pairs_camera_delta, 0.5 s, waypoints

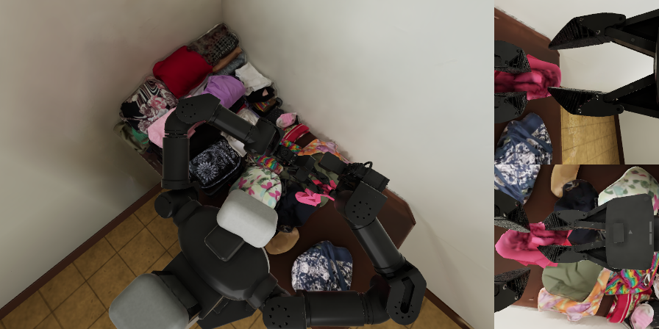R 333 80 906, 0 17 99, 54 -83 14, 49. L 314 98 947, 78 57 25, -55 82 -14, 19. Camera 1250, 0 -41 -91

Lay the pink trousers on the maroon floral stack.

R: position x=+48 y=+67 z=-42 rotation rx=+1.6 ry=+1.8 rz=-0.2 grip=+1 | L: position x=-45 y=-96 z=-22 rotation rx=-3.7 ry=-6.7 rz=-12.5 grip=-19
